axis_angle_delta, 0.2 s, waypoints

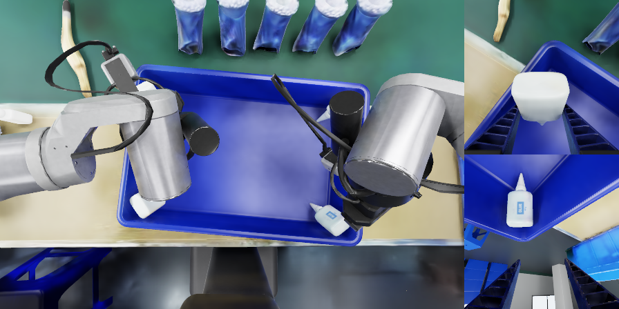R 212 -288 230, -42 -34 -84, 63 -78 0, 66. L 444 173 187, 44 33 -84, 52 -85 -6, 56. Camera 300 -1 700, 6 -1 -100, 0 -100 1

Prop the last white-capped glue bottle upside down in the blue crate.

right position: 0.0 0.0 0.0; rotation: -0.90 0.42 -0.13 0.1; gripper: 6.7
left position: 0.9 -1.3 -2.4; rotation: 0.53 -0.79 0.30 5.2; gripper: 1.5
